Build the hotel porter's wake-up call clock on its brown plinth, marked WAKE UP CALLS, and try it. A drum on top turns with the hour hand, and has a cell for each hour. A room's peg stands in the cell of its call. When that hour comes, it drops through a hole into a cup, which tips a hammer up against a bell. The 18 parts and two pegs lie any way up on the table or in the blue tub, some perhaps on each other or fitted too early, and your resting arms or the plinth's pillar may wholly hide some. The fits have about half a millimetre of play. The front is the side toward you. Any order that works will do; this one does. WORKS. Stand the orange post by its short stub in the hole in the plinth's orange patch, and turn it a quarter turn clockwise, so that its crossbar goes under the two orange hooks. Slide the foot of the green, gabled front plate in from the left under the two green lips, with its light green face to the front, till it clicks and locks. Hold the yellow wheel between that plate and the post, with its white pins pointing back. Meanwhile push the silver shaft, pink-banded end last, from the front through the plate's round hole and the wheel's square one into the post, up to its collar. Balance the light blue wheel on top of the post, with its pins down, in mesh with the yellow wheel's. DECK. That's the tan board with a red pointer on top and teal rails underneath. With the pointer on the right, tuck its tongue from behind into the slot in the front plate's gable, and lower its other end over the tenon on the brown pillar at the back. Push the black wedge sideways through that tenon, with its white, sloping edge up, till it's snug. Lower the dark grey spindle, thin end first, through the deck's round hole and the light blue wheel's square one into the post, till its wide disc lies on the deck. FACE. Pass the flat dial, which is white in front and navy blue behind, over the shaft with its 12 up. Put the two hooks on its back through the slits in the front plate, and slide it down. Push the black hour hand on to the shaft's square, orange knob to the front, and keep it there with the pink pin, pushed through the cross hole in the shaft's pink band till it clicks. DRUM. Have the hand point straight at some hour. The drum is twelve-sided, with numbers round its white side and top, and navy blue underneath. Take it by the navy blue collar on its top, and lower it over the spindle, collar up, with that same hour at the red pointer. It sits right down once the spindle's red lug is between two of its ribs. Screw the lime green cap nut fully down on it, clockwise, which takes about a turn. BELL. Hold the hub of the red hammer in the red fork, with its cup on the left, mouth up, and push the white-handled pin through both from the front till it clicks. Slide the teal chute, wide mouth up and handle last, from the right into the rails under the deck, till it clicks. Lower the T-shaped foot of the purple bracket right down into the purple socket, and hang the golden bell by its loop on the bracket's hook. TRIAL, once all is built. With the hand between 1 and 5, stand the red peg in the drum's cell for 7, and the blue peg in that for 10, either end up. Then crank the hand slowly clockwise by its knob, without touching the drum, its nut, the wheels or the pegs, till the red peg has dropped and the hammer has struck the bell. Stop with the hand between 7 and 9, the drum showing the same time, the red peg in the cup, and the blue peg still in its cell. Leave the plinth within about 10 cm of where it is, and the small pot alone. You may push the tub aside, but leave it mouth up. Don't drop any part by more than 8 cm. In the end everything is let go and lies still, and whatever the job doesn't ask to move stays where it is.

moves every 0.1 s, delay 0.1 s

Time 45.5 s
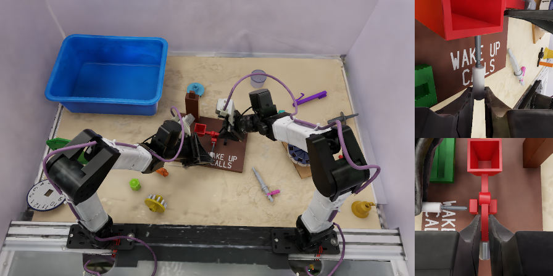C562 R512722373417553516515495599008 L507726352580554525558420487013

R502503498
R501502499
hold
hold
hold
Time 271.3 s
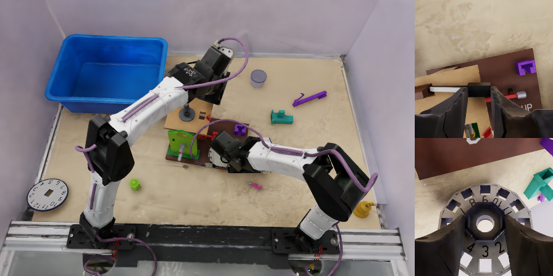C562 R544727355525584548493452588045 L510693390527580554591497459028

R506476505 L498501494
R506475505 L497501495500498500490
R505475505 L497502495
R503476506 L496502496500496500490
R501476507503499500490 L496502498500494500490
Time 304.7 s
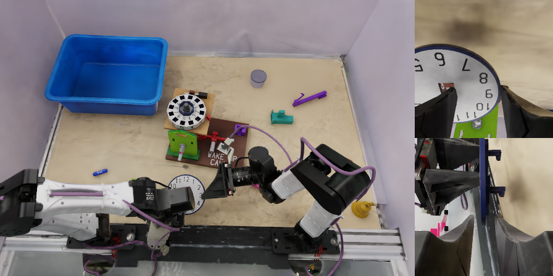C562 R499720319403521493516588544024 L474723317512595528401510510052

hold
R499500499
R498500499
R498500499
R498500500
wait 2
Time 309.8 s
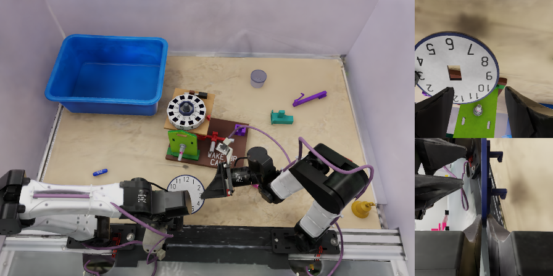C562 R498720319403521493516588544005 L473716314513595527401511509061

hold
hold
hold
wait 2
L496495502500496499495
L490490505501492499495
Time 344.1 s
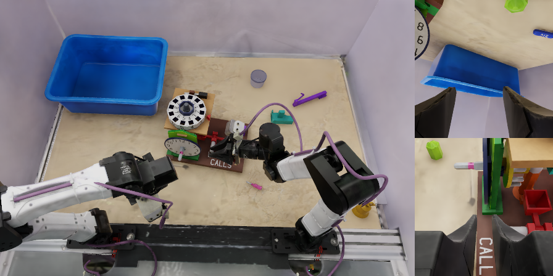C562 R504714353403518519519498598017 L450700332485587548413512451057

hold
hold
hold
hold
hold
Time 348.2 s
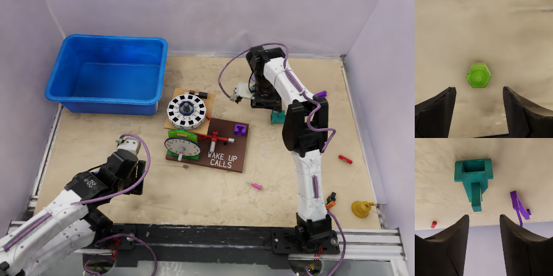C562 R566722401526597503505495600036 L447724330512585552599496483057

R504497491496498498500
R503498492496499499500
R502498494
R501497497
R500497500
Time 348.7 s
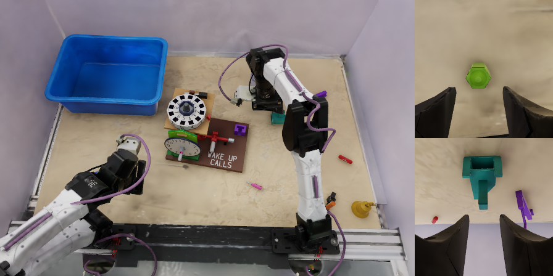C562 R566722398527596499503500600036 L447724330512585552599496483057

R499497501
R499497502
R499497503
R499498503
R499498503
R499498502
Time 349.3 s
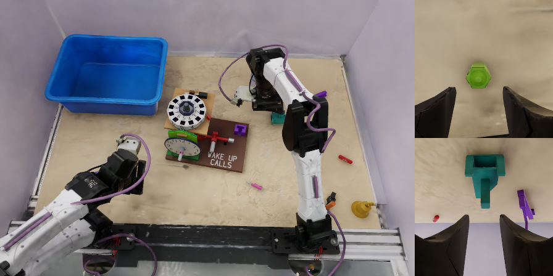C562 R567722398528596498503501600036 L447724330512585552599496483057

R499499502
hold
hold
hold
hold
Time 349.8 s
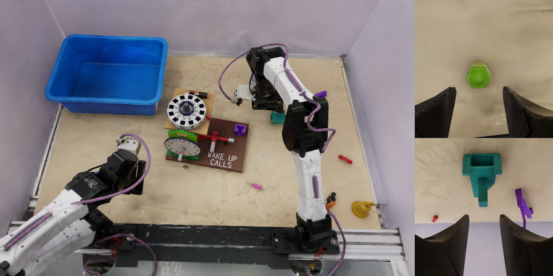C562 R566721399527596499503500600036 L447724330512585551599496483057

R502504499 L499500501501495500500
R503508499 L499501503502490499500
R506515499500499500500 L498502504502483499500
R509521499 L498504504502479499500
R510522501 L499505504502477499500
R509517505503499501500 L499504505502475498500
R509510508505499502500 L499503507503474498500
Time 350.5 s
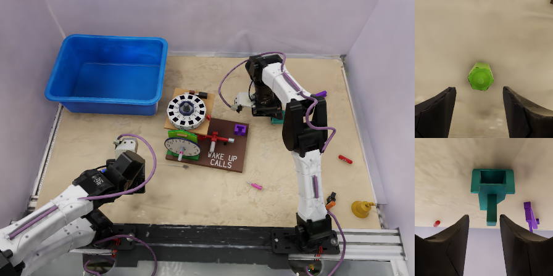C562 R568729396528596495502505600036 L446727331502586551600497501057

R509506508505499502500 L499501508504474498500
R507504507504499501500 L501500509505476498500
R506501506504499501500 L503499510506477497500
R504499505503500501500 L504500511506483498500
R504499503 L505502510505489498500
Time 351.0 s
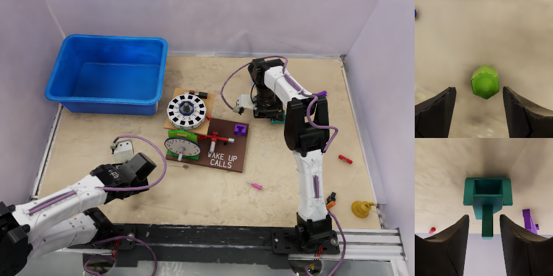C562 R569733397528596497501502600036 L445732331486587547596500527057

R504497502 L505501510505494498500
R504497502 L504501508505496499500
R504497502 L503499507505498499500
R504497502 L501499505504498500500
R504497502 L500498504503499500500
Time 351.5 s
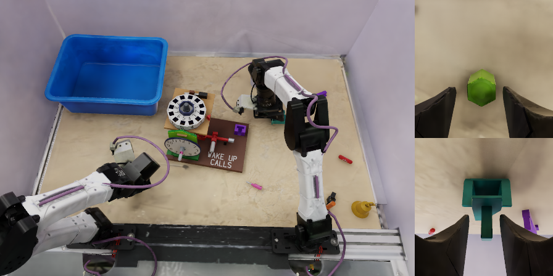C562 R570733397528596498501502600036 L446734333484587547594499534057

R502497501 L500498503503499501500
R501497501 L499499503
L499499503
L499499502
hold
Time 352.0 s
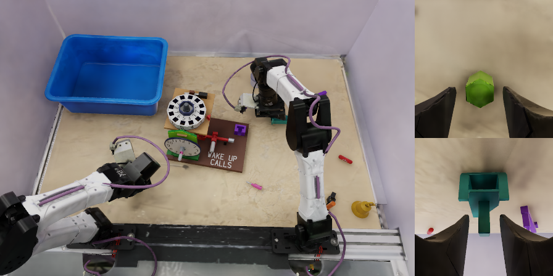C562 R571732398527596499501500600036 L446733333484586548594498534057

hold
hold
hold
hold
hold
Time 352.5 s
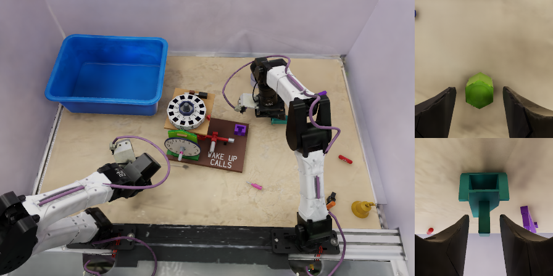C562 R571732398527596499501500600036 L446733334483585550594498535057

R499501499500500500464 L500501499499500500460
R499501500500500500464 L500500499500500500460
R500501500500500500476 L500500500500500500471
R500501500500500500489 L500500499500500500487
R499500500500500500489 L500500500500500500487
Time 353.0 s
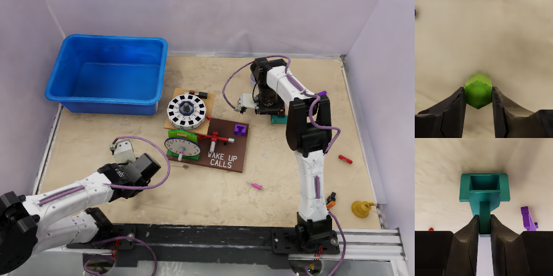C562 R571732398527596499501501600012 L446733334483585549594498535030

R499501500500500500489 L500500500500500500487
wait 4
R500496500 L499495499499500500490
R499491500500501501490 L498491497498500501490
R496485500502503504490 L498483498
R493479501504506507490 L500475500
R490472501508510512490 L504465505
R488466502512514516490 L507459508499500499490
R486462504515518521490 L509454508
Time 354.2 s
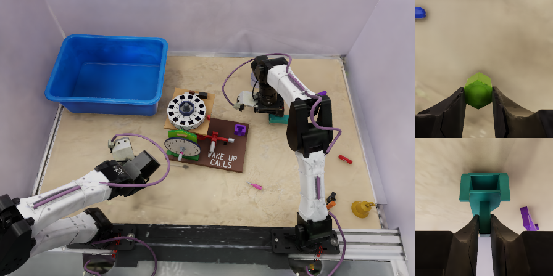C562 R568729398521598501505498600012 L446728333482586548594500535030

R484464505517520524490 L509451507497500500490
R480469506517519528490 L510451506495502501490
R477473506516518531490 L509452505493504503490
R473473508517515533490 L510453504492507504490
R471471510518513535490 L512454503491511504490
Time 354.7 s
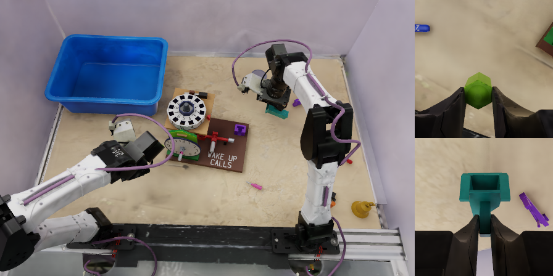C562 R565718397500599515525486596012 L450712338482585549594499535030

R469468510518510535490 L512455503490514505490
R467466511518507536490 L512456503490516505490
R466465510518504535490 L513458504490517506490
R465465508517501534490 L513459504491518506490
R464466505516498533490 L513461505492518505490
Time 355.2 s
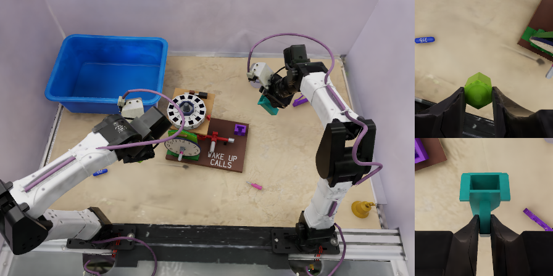C562 R558709395469589534543481588012 L456695343483587547597506524030

R463465504516496533490 L514462506493518504490
R463466502516494532490 L515464507494516503490
R463466500515493531490 L516465509496515502490
R462469496514491529490 L517467512497513501490
R462471493512489528490 L517469514498512500490
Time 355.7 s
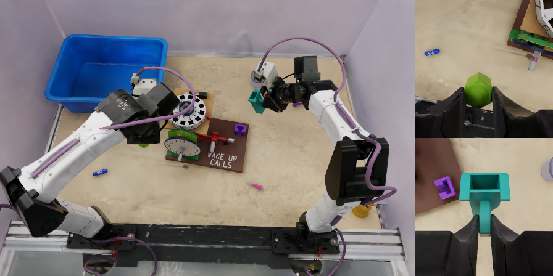C562 R548702392442569544547484587012 L462682348486588546599511509030

R462476489510487526490 L519470516500511499490
R461479486509485525490 L520472518501509498490
R461484482508484523490 L521475520501506496490
R462487479507483522490 L523477522502504495490
R463490479505483519490 L524482523502502494490
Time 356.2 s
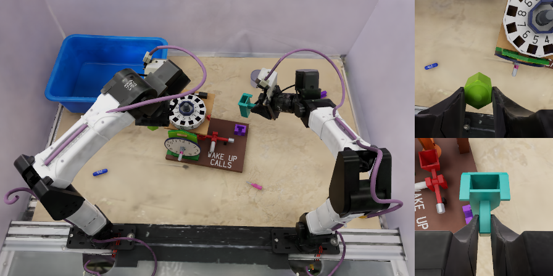C562 R538699385423548542542490590012 L469671355490586550599511501030

R464492480504483517490 L524485523502501494490
R467495483503485514490 L523489524501499493490
R470499483502486512490 L524491524501497492490
R473504486502487510490 L522495524501496492490
R475507488501488508490 L520498523501494491490
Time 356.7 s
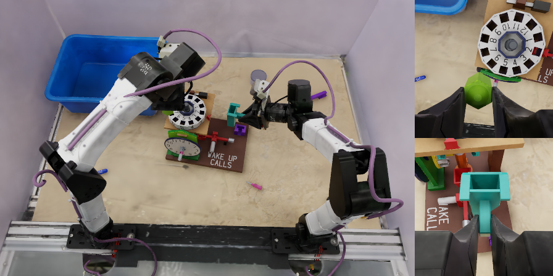C562 R528701377411534530530494595012 L479667365494584553600506501030

R477510492501490506490 L517502521500494492490
R478513494500492505490 L516504520500494492490
R480513496500494504490 L514507518499495493490
R482512498499495504490 L512510516498496494490
R485509499499496504490 L511510516499495494490
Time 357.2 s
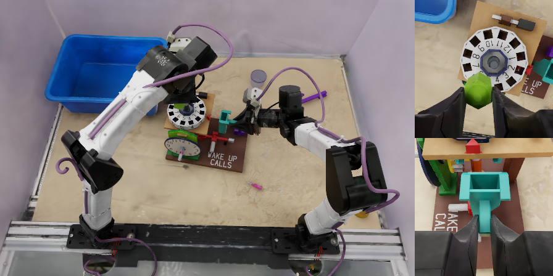C562 R521705373407530522521495598012 L485670372494584553600503507030

R487508500499497503490 L511509516500495494490
R489508499499497503490 L511506515501495494490
R490508499499497502490 L510503514502495494490
R492507500499498502490 L507498512503496494490
R493505500 L505494510503497494490
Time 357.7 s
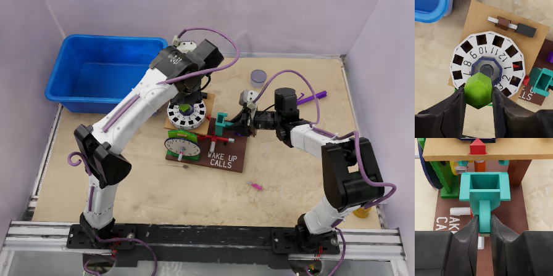C562 R518707373406528520519496598012 L488677376490586550599504512030

R493504501 L503492508503498494490
R494504501 L503492508503499495490
R494504501 L503492507503499495490
R495504501 L502492507502499495490
R497501500 L501492506502499496490
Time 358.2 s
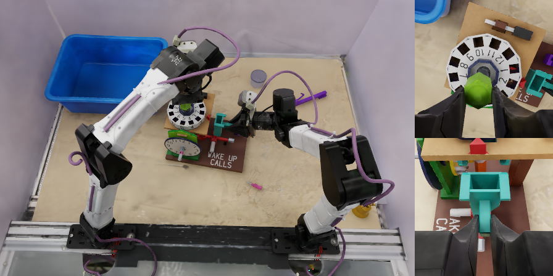C562 R517708373406528520519496598012 L489678377491586551599503513030

R498498500 L501494504501499496490
R499497500 L502498501
R499498499 L503502499
R499498499 L503502499
L502502499
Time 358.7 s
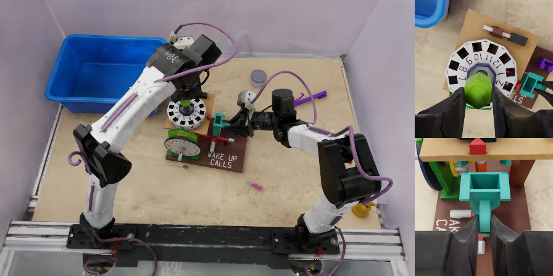C562 R516709373406527519519497598012 L489675378494585552599498515030

hold
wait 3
R499499501 L499504500
R498499501 L500506500500501501490
R497499501 L500510500
R496498502 L499513499
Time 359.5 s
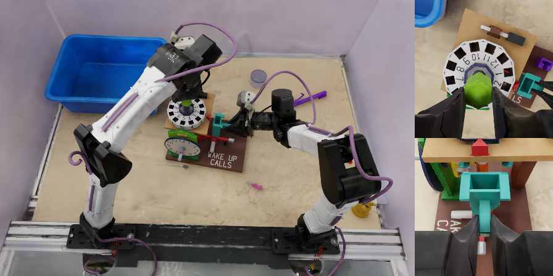C562 R516709373405527518518497598012 L490676379494585552599498514030

R496498503 L498512499
R496498504 L498507498
R497498506 L498502498503501498490
R497498507 L498499499505501497490
R497498508 L499501499504501498490
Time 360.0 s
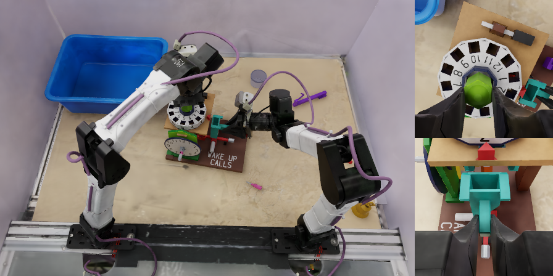C562 R514709371405527516516498599012 L490683379492586550599501514030

R497498508 L499502499503501499490
R498499508 L499502500
R499499509 L499502499
R500499509 L499502499
R500499509 L499502499
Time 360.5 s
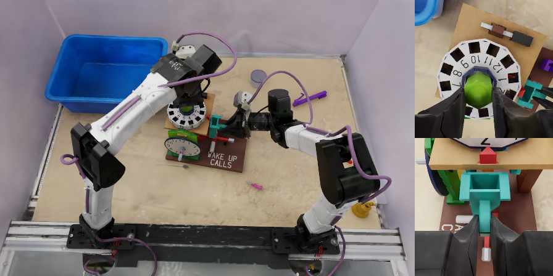C562 R513709371405527516516498599012 L490683379494585552599498515030

R500499509502502500490 L499502499
R500499508 L499502499
R501500505 L499502499
R501500503 L499502499
L500502499
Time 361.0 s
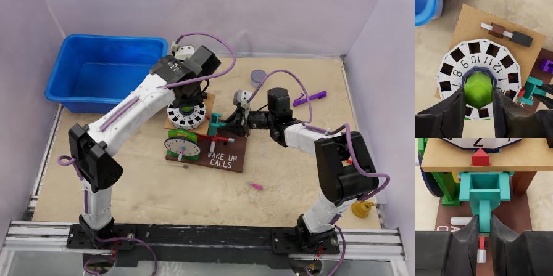C562 R513709373405526517517497599012 L490683379495585553599497514030

L499502499
L499502500
L499502500
L499502499
R500500500 L501502501499504500490
R498499501 L503502502500508500490
R497499501 L505502502500516500490
R496500501 L507502502500523500490
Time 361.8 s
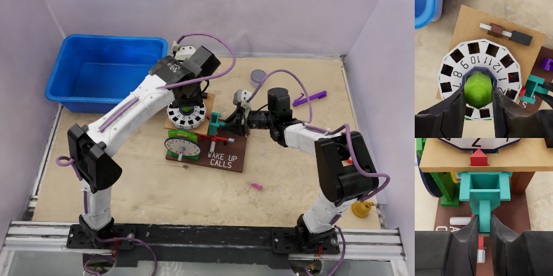C562 R513709374405526518517497598012 L490683378496584554599499510030

R495500501 L508502501499528499490
R493500501 L507502501499532499490
R492500500 L507502500498534499490
R491500501 L507503500498535499490
R491499501 L507503499498536500490
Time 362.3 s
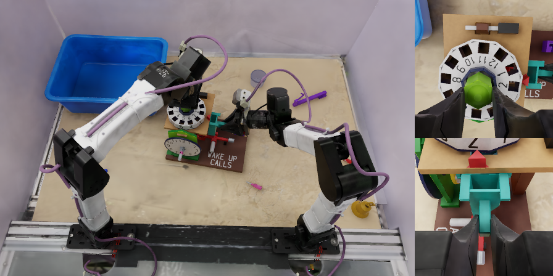C562 R512709374405526518518498598012 L490683377511584553598500479030

R493499502 L507504498498536500490
R494499502 L507504497498536500490
R493499502 L506505496498536500490
R495499502 L506505495498537500490
R496499502 L506506494498537500490
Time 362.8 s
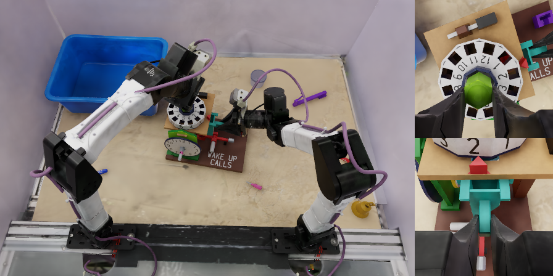C562 R511709374405526517517498598012 L490683376528584546585500447030

R497499501 L505506494497537500490
R497499501 L504506493497536500490
R497499501 L504506492497536500490
R497499501 L503506492497536501490
R498499501 L503507491496537501490
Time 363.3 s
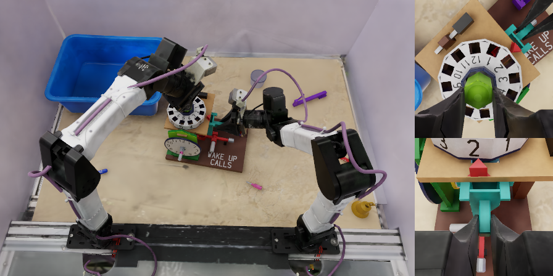C562 R510709374405527517517498598012 L489683375544584532558501419030

L502507490495537501490
L501507490495536501490
L500507490495535501490
L500507490495533501490
L499506491496530501490
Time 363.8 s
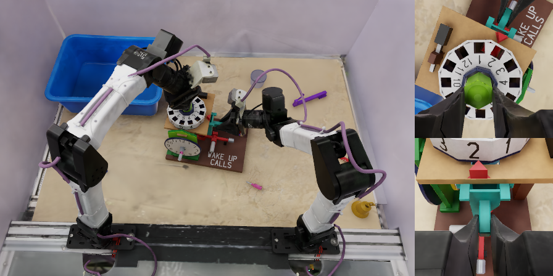C562 R510709374405527518517497598012 L489683374552585511519501402030

L499506492496525500490
L499506493496521500490
L500505495496515500490
L500505497496511500490
L500505498496507500490
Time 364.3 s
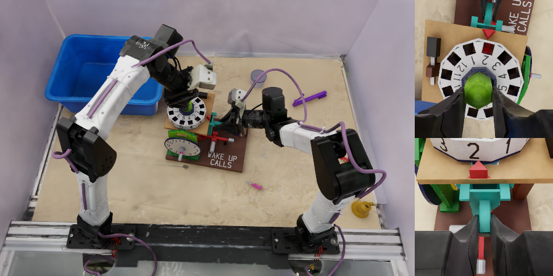C562 R510709374405527518517497598012 L488683373552585499495502400030

L499505498495504499490
L500505498495503499490
L500505498496502499490
L500505498496501500490
L500505498496501500490
